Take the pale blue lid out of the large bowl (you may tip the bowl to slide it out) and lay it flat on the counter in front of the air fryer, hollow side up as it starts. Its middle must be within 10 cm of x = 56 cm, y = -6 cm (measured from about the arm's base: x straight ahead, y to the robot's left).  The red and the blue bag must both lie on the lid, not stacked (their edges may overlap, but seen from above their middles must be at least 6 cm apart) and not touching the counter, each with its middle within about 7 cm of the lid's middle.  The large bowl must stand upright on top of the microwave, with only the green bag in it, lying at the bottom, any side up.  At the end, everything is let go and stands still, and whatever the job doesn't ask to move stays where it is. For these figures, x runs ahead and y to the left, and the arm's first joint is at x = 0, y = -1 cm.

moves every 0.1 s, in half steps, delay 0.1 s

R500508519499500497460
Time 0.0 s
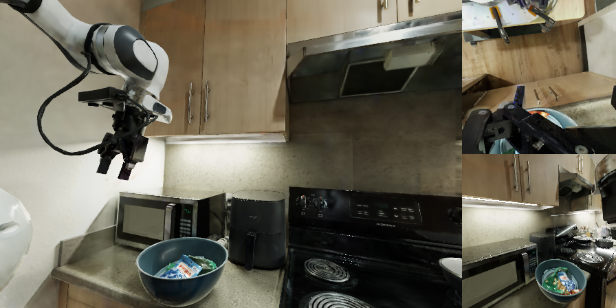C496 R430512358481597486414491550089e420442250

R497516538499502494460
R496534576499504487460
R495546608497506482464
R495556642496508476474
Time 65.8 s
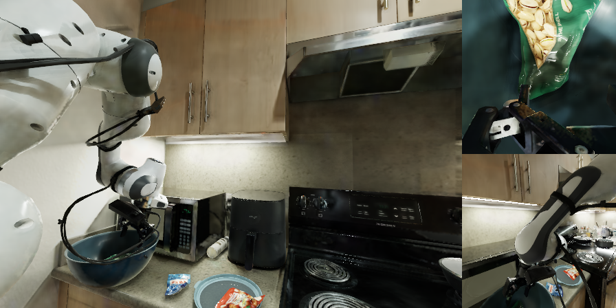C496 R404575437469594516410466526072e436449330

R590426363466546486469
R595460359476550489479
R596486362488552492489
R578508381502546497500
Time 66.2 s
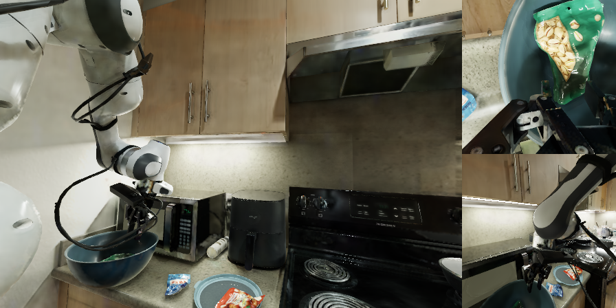C496 R417566418475596509417474549040e434440313

R563518402512540500500
R537512438512526500500
R522504466508514498500
R510496492506506499500
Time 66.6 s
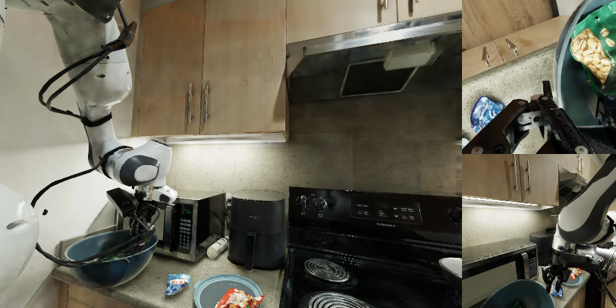C496 R424569406476596516426472560040e432436303

R505494508
R502494511
R501496513
R501498510
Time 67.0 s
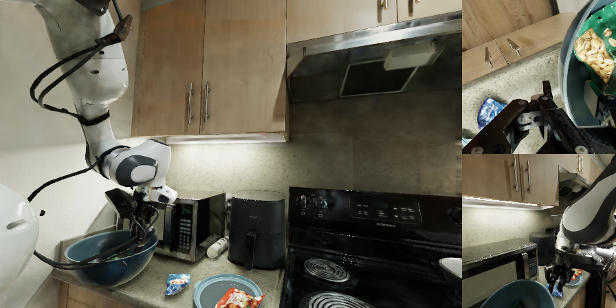C496 R425568405477596518427471561040e432436301

R500500507
R498500506
R497500505
R498500503
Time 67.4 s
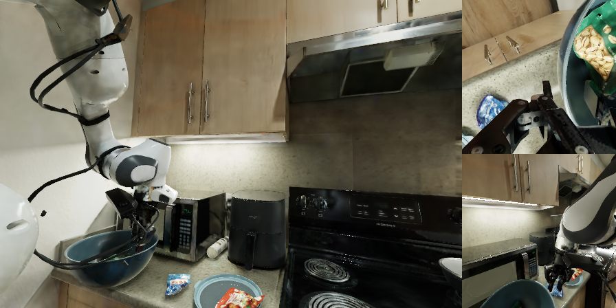C496 R425568406477596518427471561040e432436301

R498500503
R498500503
R498500503
R498502503
R498502503
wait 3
R490520501
R483538501
R478558505
R477572507
R483568508
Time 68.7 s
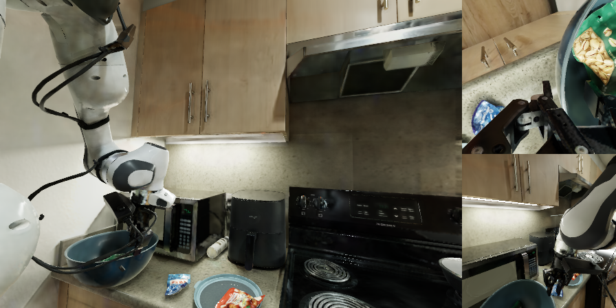C496 R422572406477595518427470561040e432437305

R487556509
R492544512
R493534515
R495520511
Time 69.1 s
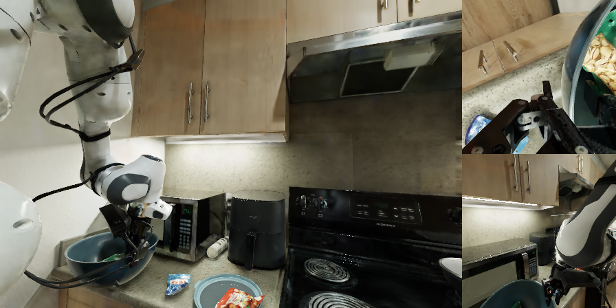C496 R420581407477596518427471561040e433439312

R497512508
R498504506501500498460
R500500504501500498460
R499498502501500498463
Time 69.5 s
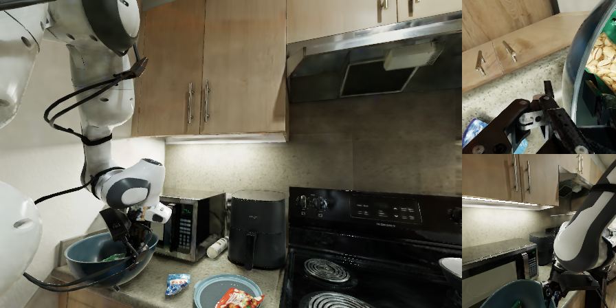C496 R420583408477596518427471561032e434441315

R501500503501500498473
R502500501501500498484
R503500499501500498493
R503500499500500500495
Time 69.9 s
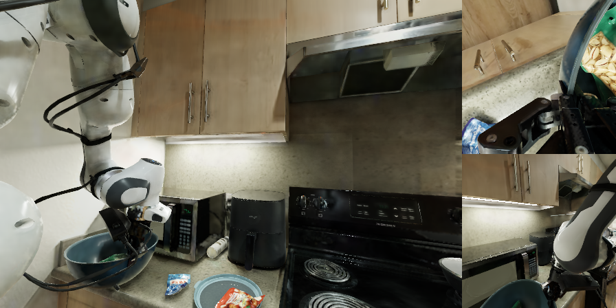C496 R420583408477596518427471561006e434441315

R503500499500500500495
R503500499500500500495
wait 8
R500482496
R500462493502500501495
R496430491502502501495
R493398486502504501495
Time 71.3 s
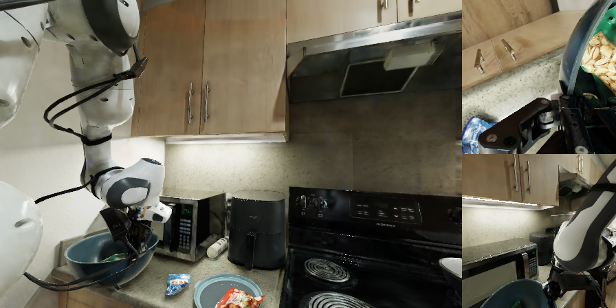C496 R420582409477595519427470561006e433440313

R487356480501508503495
R485324471499512502495
R486304467500514500495
R489296462498516499495
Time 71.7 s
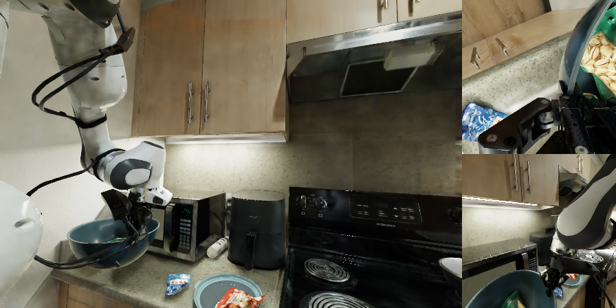C496 R418563409475595521429468563006e430436299

R495296471499518497495
R499300483498522496495
R507306507498524496495
R512312526497526498495
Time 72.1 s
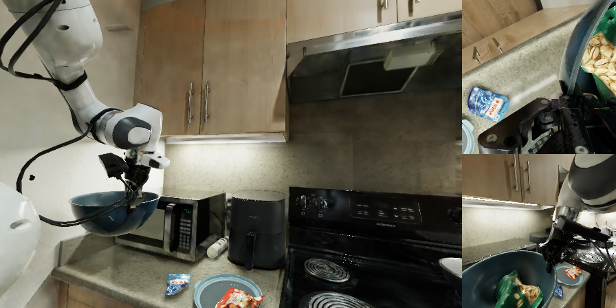C496 R417538407477595523433468567006e427434282

R520326558497530498495
R525340583496532500495
R533372616494534498495
R537402642493534500495
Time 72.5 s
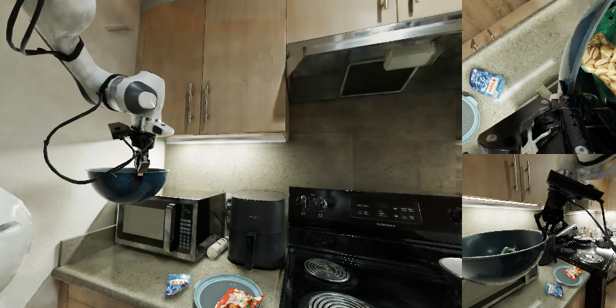C496 R421510417482594527443467575006e426434281

R540440668492534502495
R542468683493534503495
R542486693493534503495
R541492695493534503495
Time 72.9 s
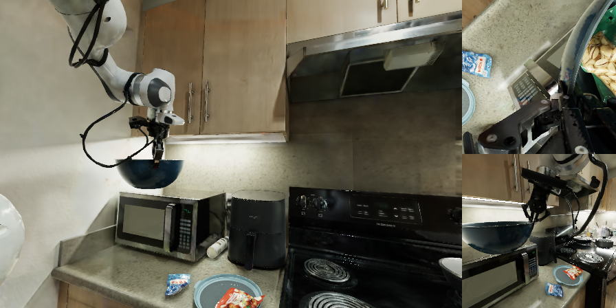C496 R427503436486595529453468582006e431435296

R538498688495532504495
R535500679497530505495
R524516641497522505495
R516528605498516503495
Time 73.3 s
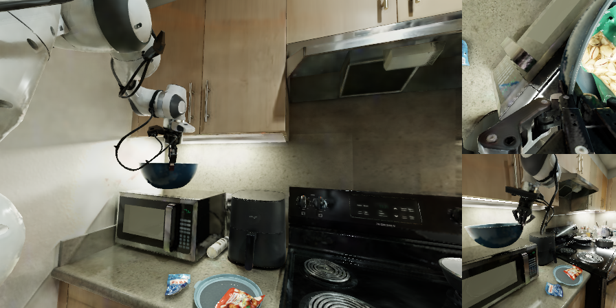C496 R435507463489595530466468589006e439444321

R506526565496510502495
R501514539497508501495
R496502521498508499495
R495496511499508497495
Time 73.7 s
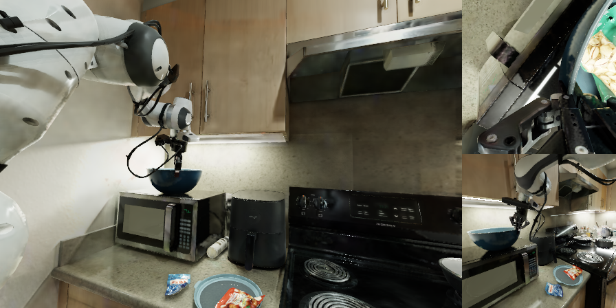C496 R436513471488595529468469589006e442450331

R494494506499506497495
R495494504499506497495
R495494504498506499539
R495494504498506499539
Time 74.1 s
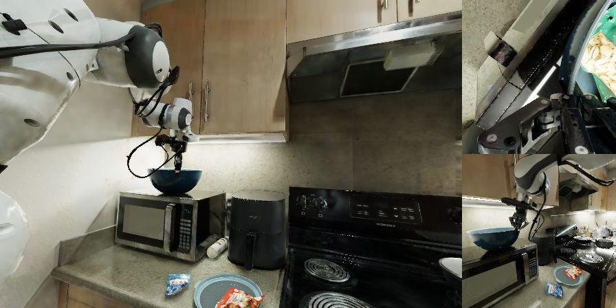C496 R436513471489595529468469589007e442450331

R495494504498506499537
R496496502498506499527
R497498501498506499518
R500500500498504499508
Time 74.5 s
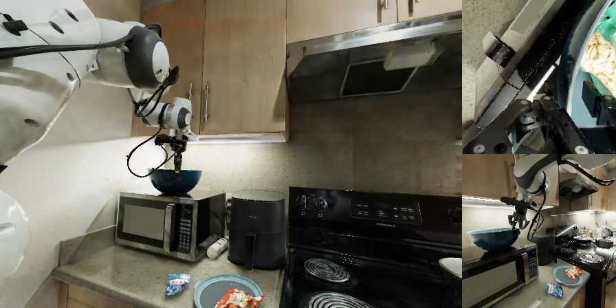C496 R435513472489595530470468590045e442451331

hold
hold
hold
hold
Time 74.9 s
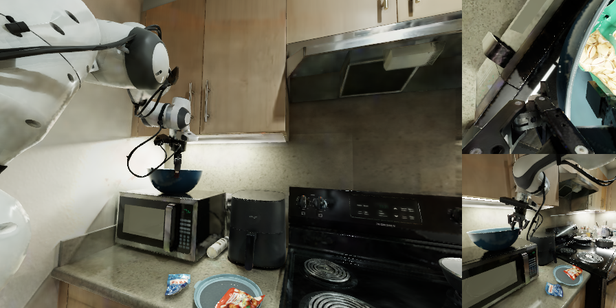C496 R436513472490595529471469590045e442451332

hold
hold
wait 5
R501476491
R502454485
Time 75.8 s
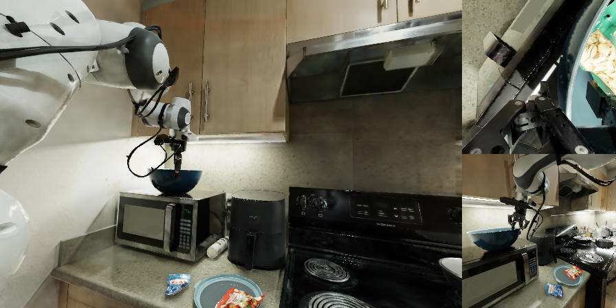C496 R436513472490595529471469591045e442451331

R508434450494486498540
R511424419489474498540
R515456377481448497538
R516494349472430499529
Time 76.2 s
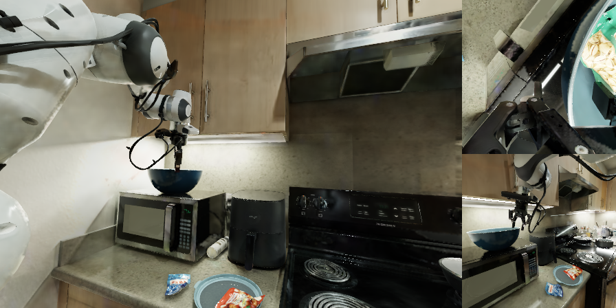C496 R437505466490597524464474590061e441449329

R517544340471418498519
R519582341473412497510
R520614358482414495500
R522630369489416495500
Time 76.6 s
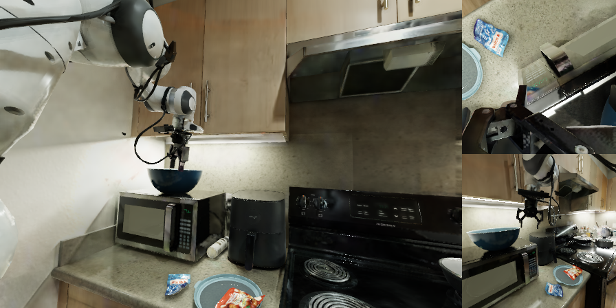C496 R442510446489599504432489573086e442445323

R527642387497422493500
R533650400504426493500
R538654408508430491500
R543654411510430488500
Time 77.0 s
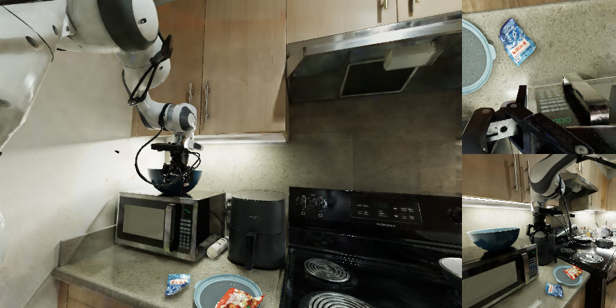C496 R446535431491600495408494538086e442442317

R545652415510432488500
R546650418510434488500
R541652429510442488500
R539656439509450489500
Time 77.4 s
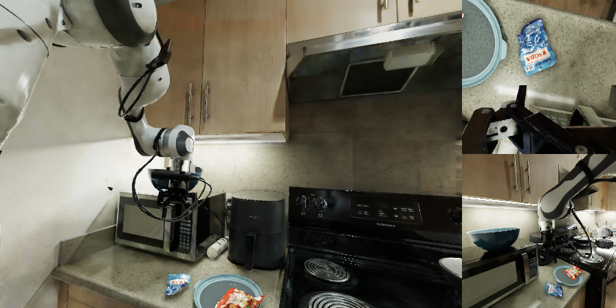C496 R451556423497600496401498511086e442442317

R529656459509462494500
R522656476507470497500
R515634491506480499500
R512612500504488500500
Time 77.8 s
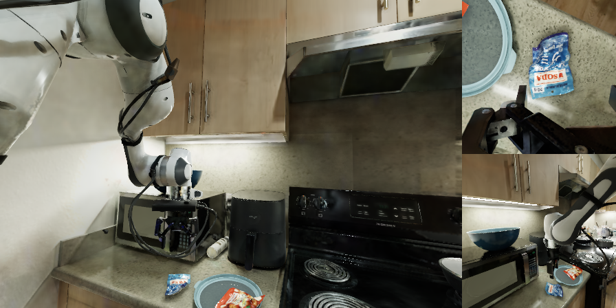C496 R456581416502600497400502493086e446445322

R507570504504492500500
R503534507504494500500
R502508508506496499500
R502496508507496500500
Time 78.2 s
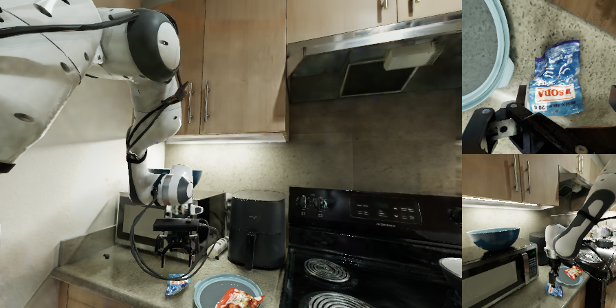C496 R456590416501600497400501490086e449449328

R503496507506498499500
R502496504506498499500
hold
hold
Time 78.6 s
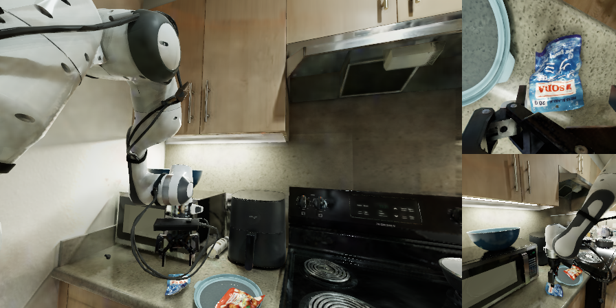C496 R456590417502600499400502490086e449449328

R502500494
R500500493
R500498493
R500496496
